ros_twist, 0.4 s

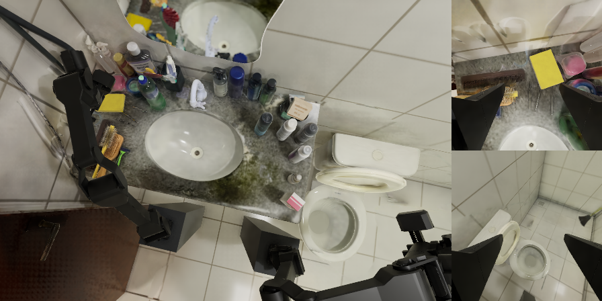R 158 -513 280, 35 -67 -66, -88 -47 1, 86. L 353 495 154, 7 38 -92, 99 -16 1, 77. Camera 148 9 927, 19 4 -98, 22 -98 0

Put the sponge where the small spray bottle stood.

right_twist: {linear: {x: 0.000, y: 0.000, z: 0.000}, angular: {x: 0.00, y: 0.00, z: 0.00}}
right_gripper: {position: 0.086}
left_twist: {linear: {x: -0.003, y: -0.001, z: 0.000}, angular: {x: -0.01, y: 0.00, z: 0.00}}
left_gripper: {position: 0.079}
